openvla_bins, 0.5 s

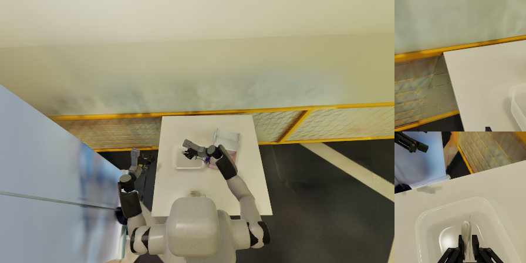R -80 148 1154, -70 12 71, 32 -83 46, 11. L -334 168 1142, 19 -43 88, 98 17 -12, 70. Camera 1227, -1 -49 -87

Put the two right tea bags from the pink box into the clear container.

125 138 147 128 128 128 0 128 128 128 128 128 128 255
